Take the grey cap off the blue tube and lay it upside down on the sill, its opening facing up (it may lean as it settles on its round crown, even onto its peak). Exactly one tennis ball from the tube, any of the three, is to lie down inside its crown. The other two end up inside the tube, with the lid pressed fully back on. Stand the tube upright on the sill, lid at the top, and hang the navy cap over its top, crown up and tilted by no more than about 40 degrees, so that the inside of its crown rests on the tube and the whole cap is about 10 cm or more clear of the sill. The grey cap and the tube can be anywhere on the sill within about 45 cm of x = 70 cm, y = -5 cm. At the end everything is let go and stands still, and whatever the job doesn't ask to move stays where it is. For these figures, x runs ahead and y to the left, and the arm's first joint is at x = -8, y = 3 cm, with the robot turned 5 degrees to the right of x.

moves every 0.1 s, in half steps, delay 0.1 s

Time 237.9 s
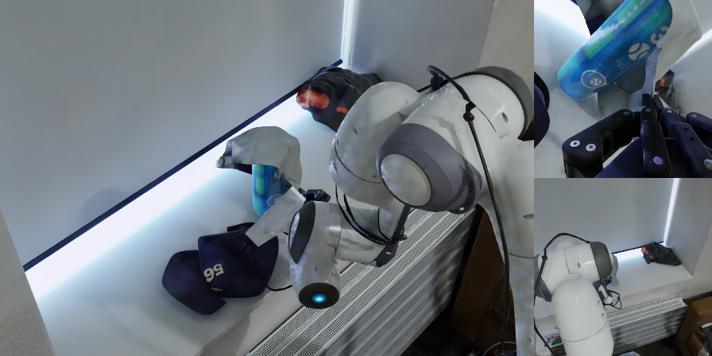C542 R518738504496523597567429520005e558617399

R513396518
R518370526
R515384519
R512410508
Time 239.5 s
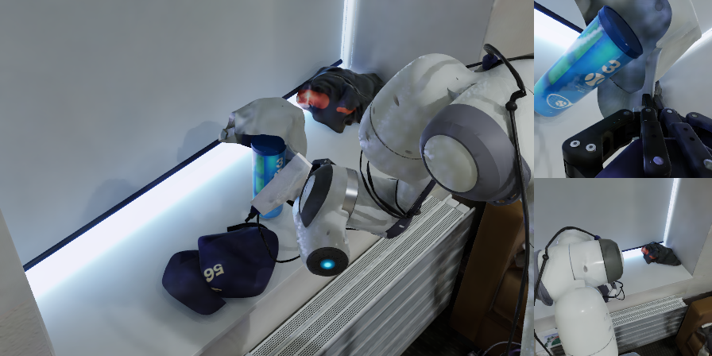C542 R521720507495523597567429520004e567609394

R499506502
R499506502
R499506502
R499506502
R499504502
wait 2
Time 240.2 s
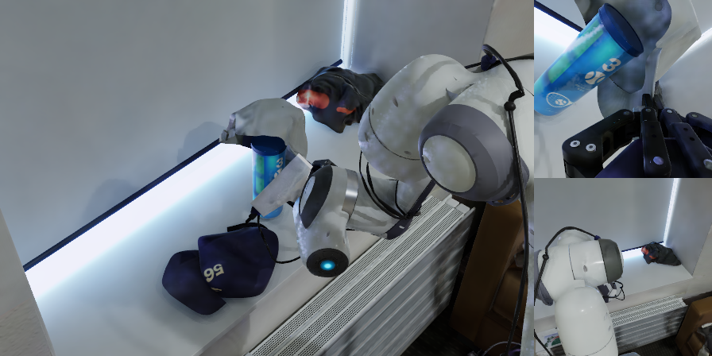C542 R521721507496523597567428520004e567609394

hold
R497500503
R497500503
R497500503
R508490515499504510496
R519480528496508520496
R535486543495514534496
R548496551492520541496
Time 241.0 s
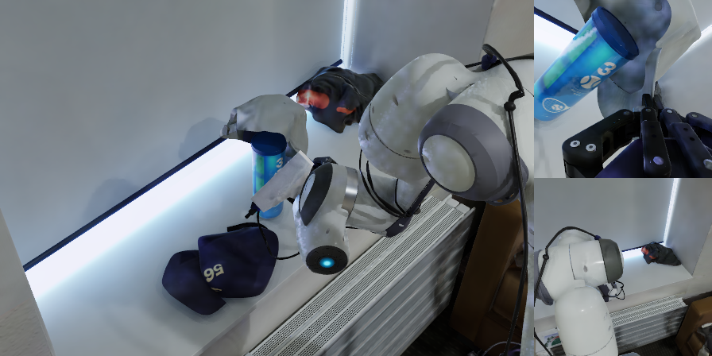C542 R522719510497522597572433518004e568609395

R555506555491522547496
R552516557490522551496
R551524556490520551496
R546530557491520552496
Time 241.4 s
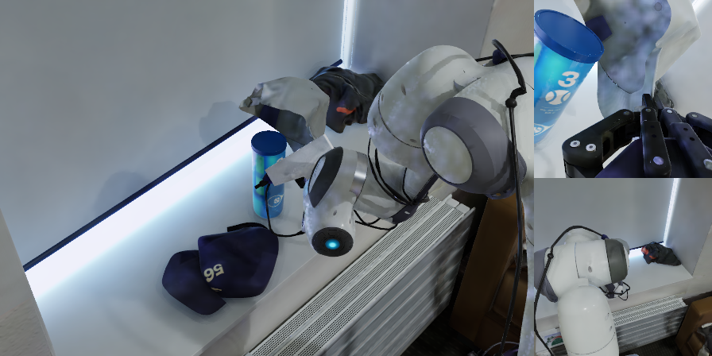C542 R531719518503524597587451510004e569610398

R544532556491520552496
R542534558493518552496
R542536558493518554496
R542536558493518554496
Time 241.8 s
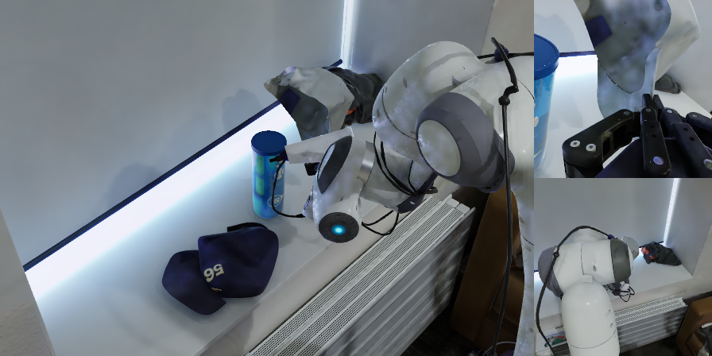C542 R538722526507526596597474500004e570612403

R542538558493518554496
R540538557493518552496
R537540554493516552496
R535542554493516554496
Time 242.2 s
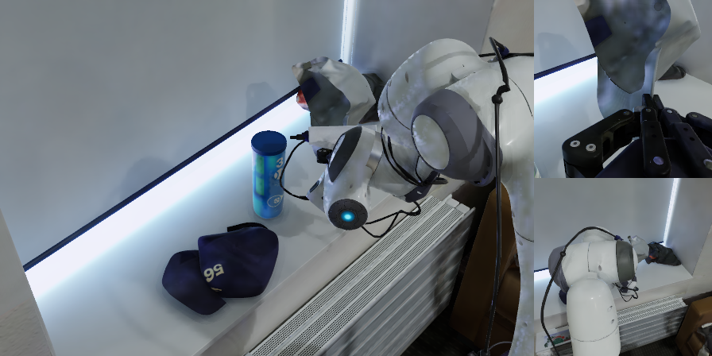C542 R546726534510529595599499490004e571616408

R533546551493516554496
R533548551493518554496
R533550551493518554496
R531552551493516554496
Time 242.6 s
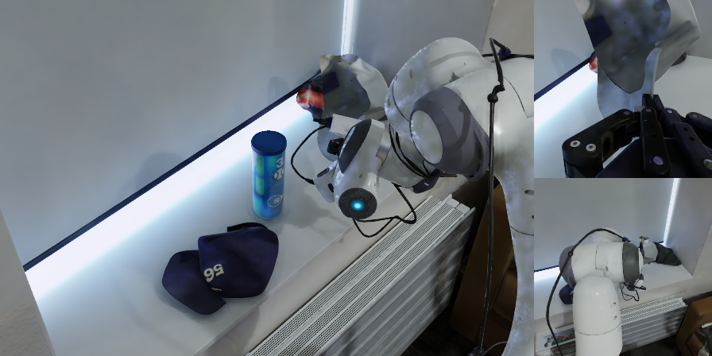C542 R553731542511533594595523480004e572620414

R530554548493516554496
R530556548492516556496
R529560546492518556496
R527564543492518556496
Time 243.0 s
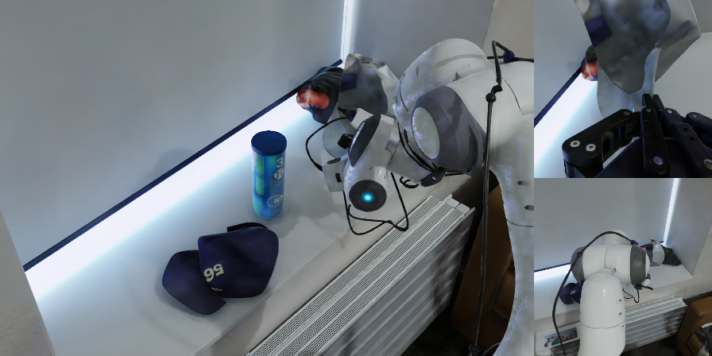C542 R559737548511537592584546471004e575625421

R524568540493518554496
R519570537493516554496
R509556526493510540496
R505552520494510536496
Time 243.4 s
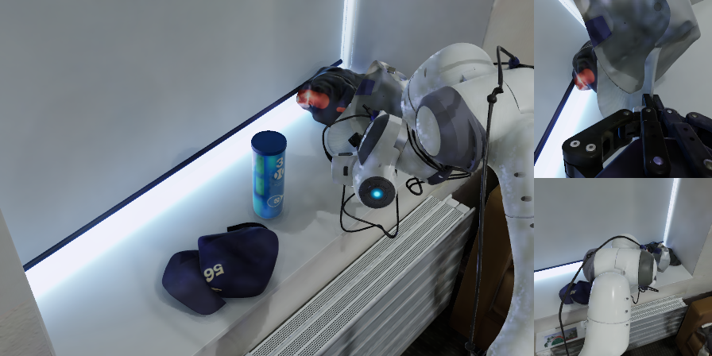C542 R563746553510541591568564464004e579630427

R501548513493508533496
R497546510493508533496
R498538508492506527496
R498534506495504519496
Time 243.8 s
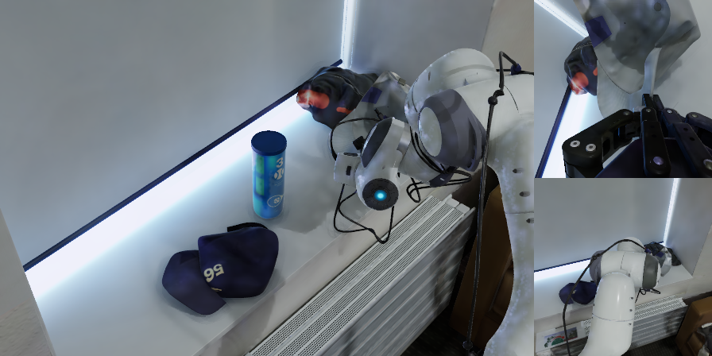C542 R564751555509543590557572460004e581634430

R497530503495500511496
R494528500495498509496
R494528500496498507496
R496528499496498507496
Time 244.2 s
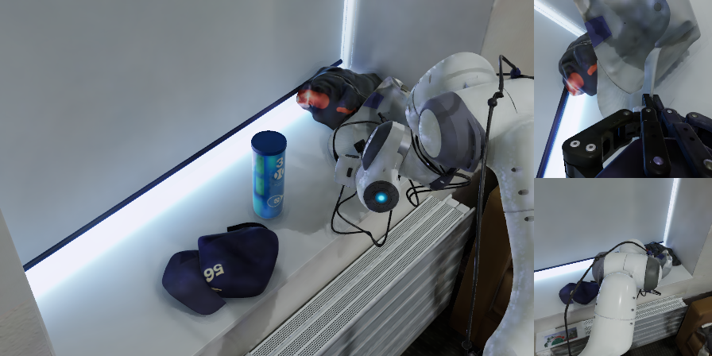C542 R564755555509544589554573459004e581637432

R498528499496500505496
R498522499
R498516501
R500514500
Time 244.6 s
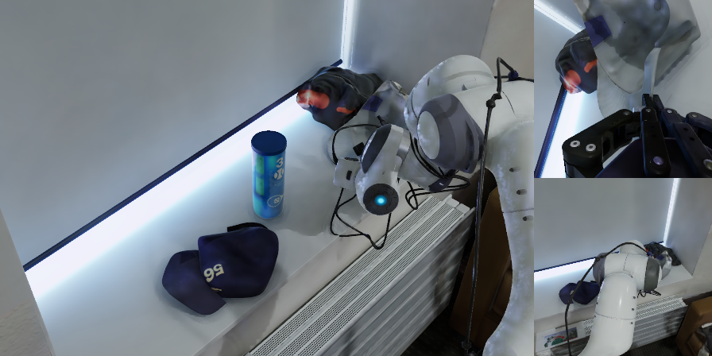C542 R564756555508544589554573459004e581638433

R500514500
R501514498
R501514498496500505531
R501514498496500505531
R501514498497500503529
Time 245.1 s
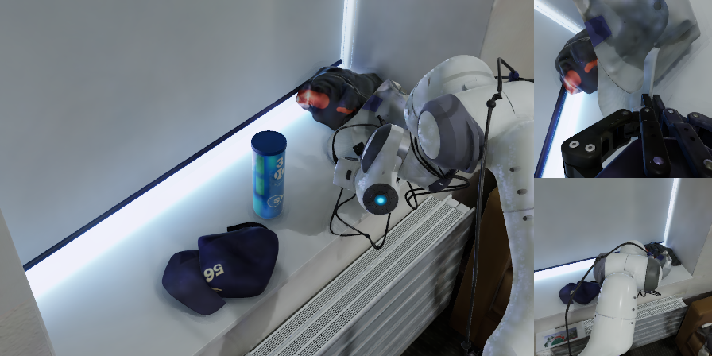C542 R564757555508545589553574458016e582638433

R499508498498498501519
R496500499499498502509
R496494499
R496492499
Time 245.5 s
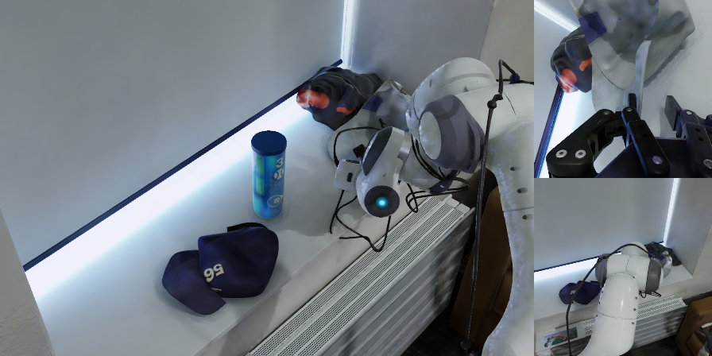C542 R564759555507545589553574458036e582639434

R499494498
R501494498
R501496496
R501496496
R501496496
R501496496
R501496496
R501496496
R501496496
R501496496
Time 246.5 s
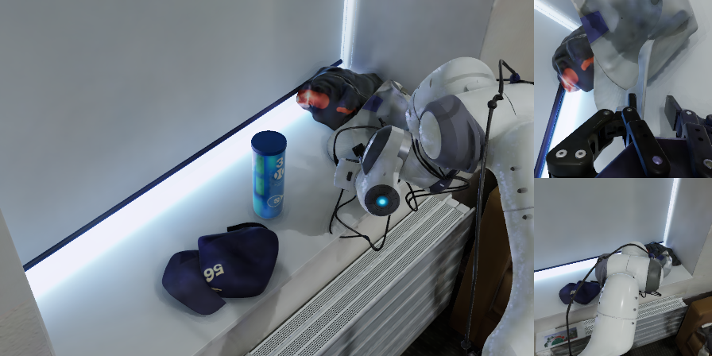C542 R563758556507545589553574458036e582639434

R501498496
R501500496
R501500496
hold
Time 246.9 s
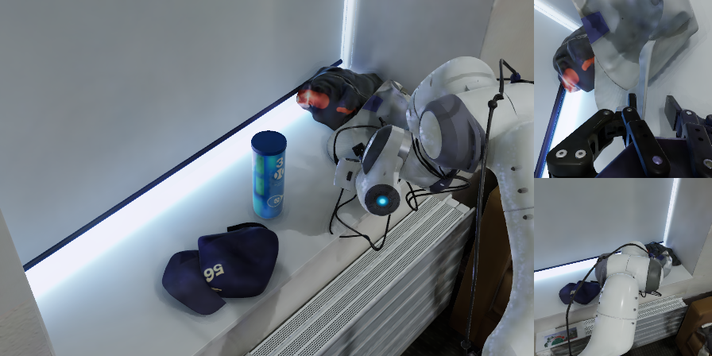C542 R563758555507545589553574458036e582639434

hold
hold
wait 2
R498488477
R497476451
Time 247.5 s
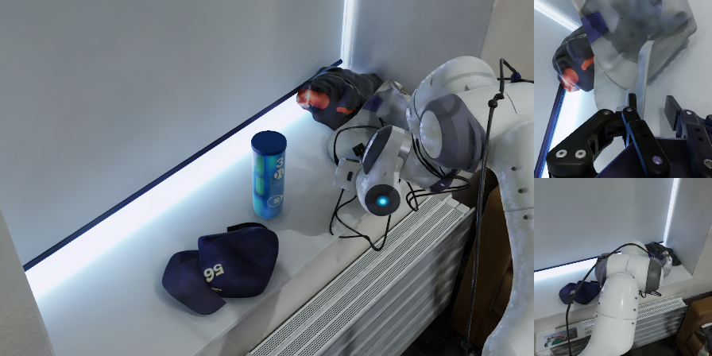C542 R564758555507546589553574458036e582637433

R489464428499498498500
R482454416
R469450412498492493513
R461452412496490491513
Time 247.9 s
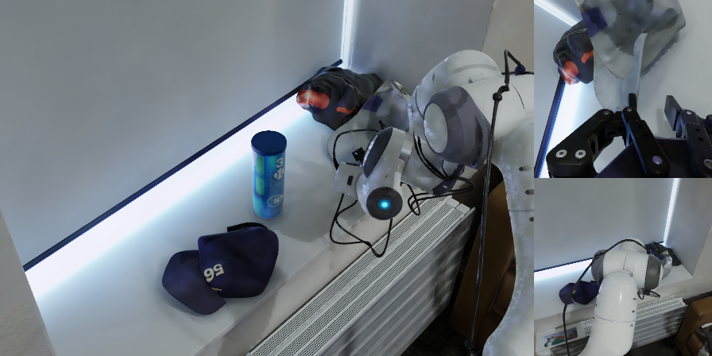C542 R561755545505548587554572457038e582631428

R459458418497488489510
R456460421496486484511
R453462424495484482510
R452462426495484482511
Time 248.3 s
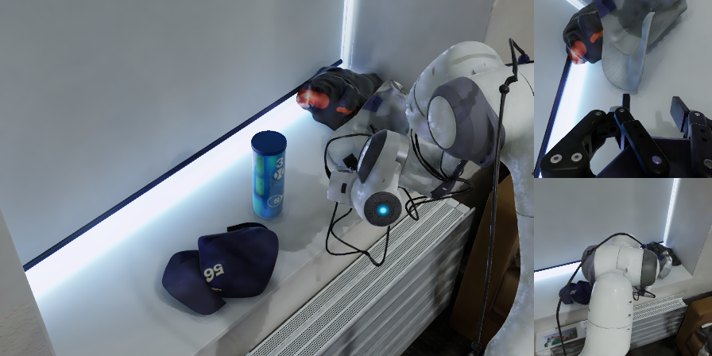C542 R553750532500551586560569459057e580623421

R448460429493484479512
R445458430494482477511
R443456432494482477511
R440454435494482476514
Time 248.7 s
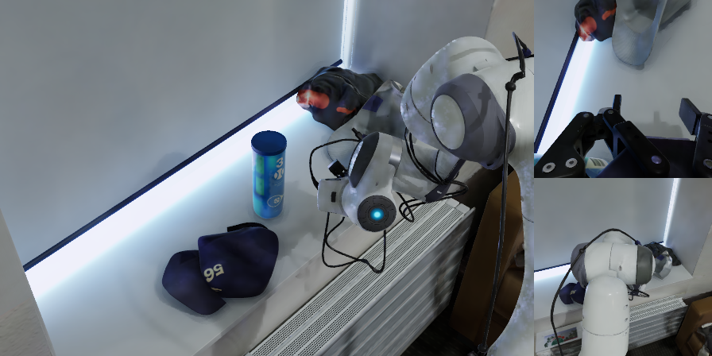C542 R544745522496554584569562463070e578617414

R438454439497482474510
R437454445497480474508
R434454448498480472508
R432452454498480470508
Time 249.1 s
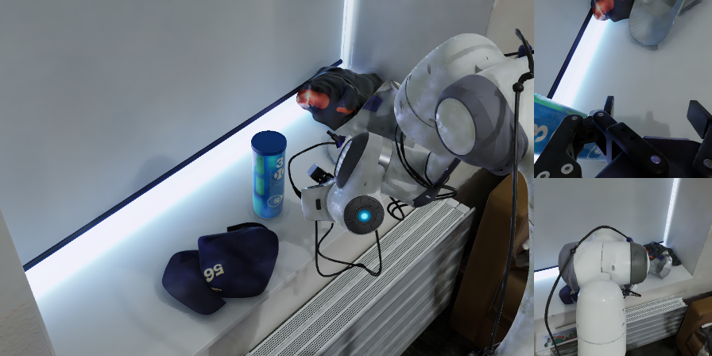C542 R534740512493556583579553470082e577612407

R432452460501480469506
R428450467501480467500
R427450473504480466500
R437456482503482468500
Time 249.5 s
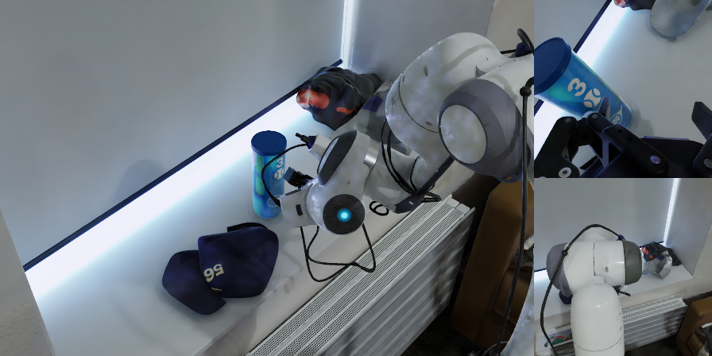C542 R522734505492557582589542479088e575609401

R434454492506482464500
R433452502507484460500
R445458509507488467500
R442458521509488467500
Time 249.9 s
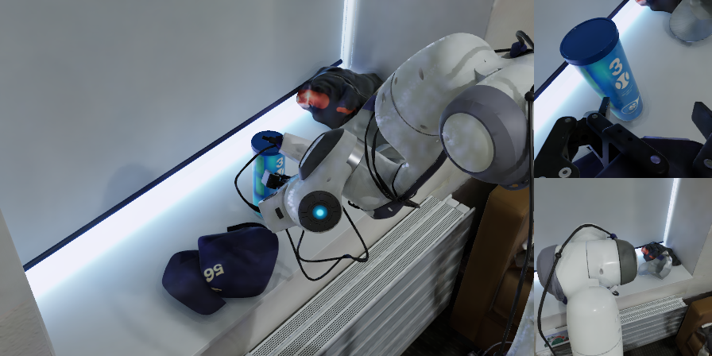C542 R513728502493557582596527489088e574608398

R448464529509490469500
R451466532509490469500
R458476530507494475500
R463484533506496479500
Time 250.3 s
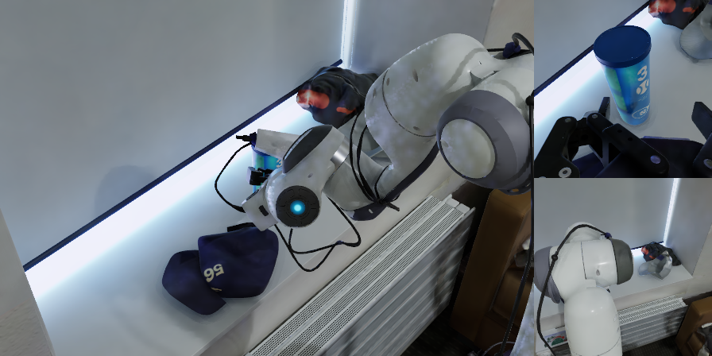C542 R507722503495554584599515496088e572608396

R469492537504498480500
R472496540503498482500
R474500540503498482500
R474502538504500485500
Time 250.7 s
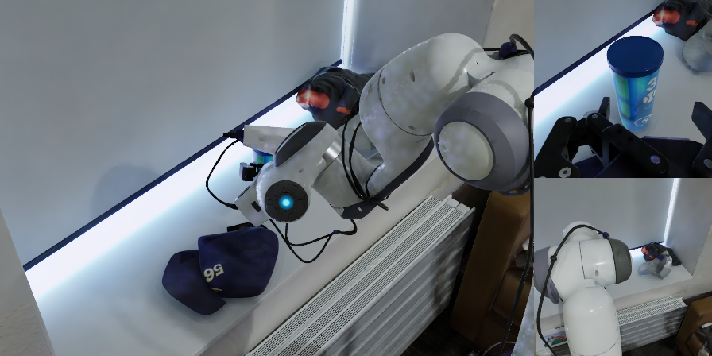C542 R504720505496553585600509499088e571608397

R475502537504500485500
R473502536502500484500
R474504532502500486500
R480506527501502490500
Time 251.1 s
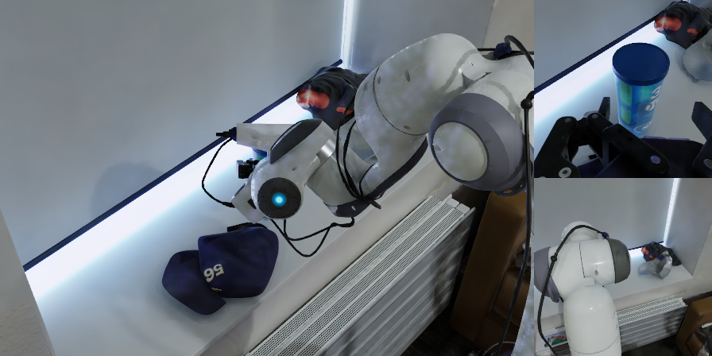C542 R503719507498552586600503501088e570609397

R483508524502502492500
R486510521502502494500
R486508521502502494500
R486508521
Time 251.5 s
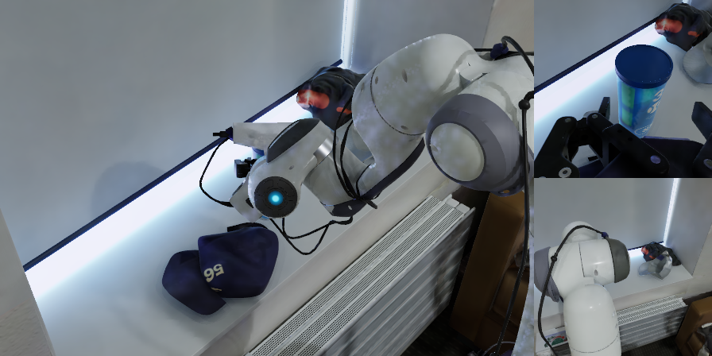C542 R502719508498551586600502501088e569610398

R487508517
R490508512
R496504507
hold
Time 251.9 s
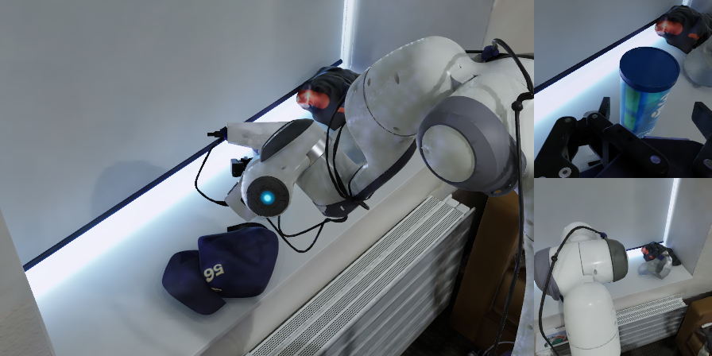C542 R500720510500551586600500500088e568611400

hold
R504496499
R505496497
R505496497
R505496497
R505496497
R503498497
R503498497
R503498497
R503498497
R503498497
R503498497
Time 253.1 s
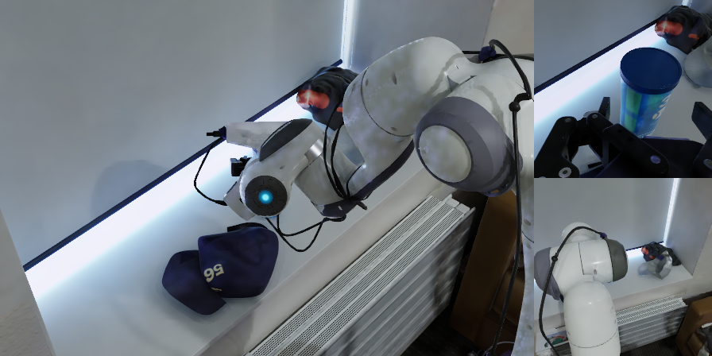C542 R500720511500551586600500500088e567612400

R501498496
R502500494
R501500496
hold
hold
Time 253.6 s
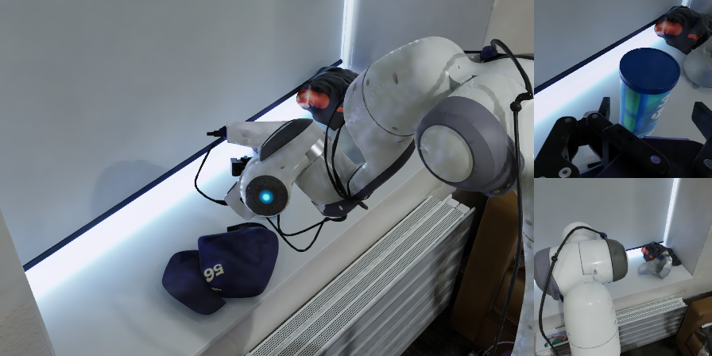C542 R501720510500551586600500500088e568611400

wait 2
R501502527
R501500548
R500502565
R495504561
R489512559
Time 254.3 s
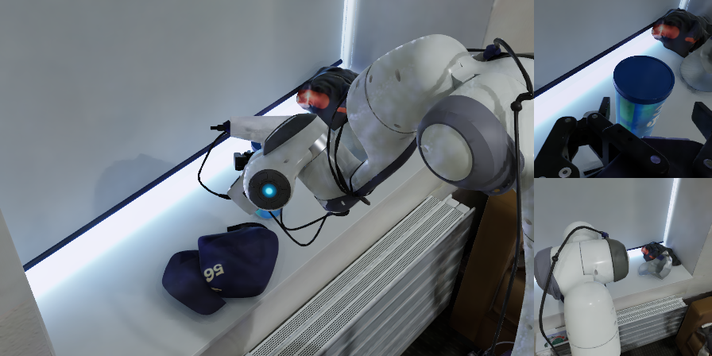C542 R503718515501550586600500499088e568612401

R484518556
R483520553
R484520549
R485520546
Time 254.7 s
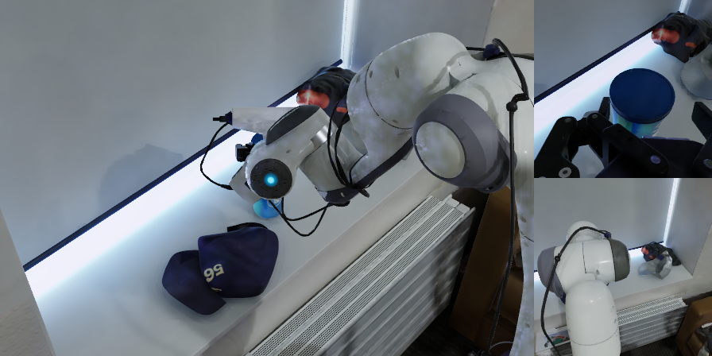C542 R503718520501550587600500499088e568613403

R485518539
R485518539
R485518537
R487518538
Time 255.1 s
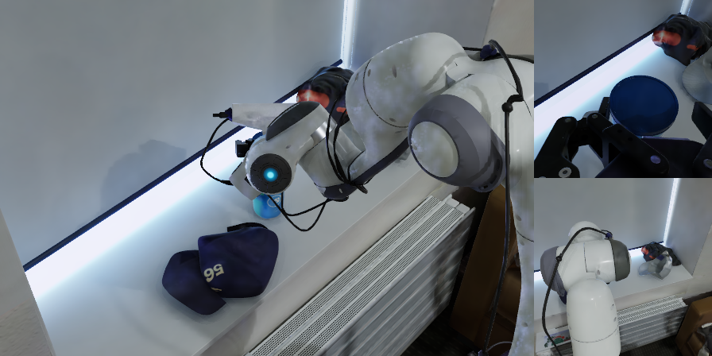C542 R502718523501550587600500499088e567615405

R486520534
R488520528
R487520523
R488520520
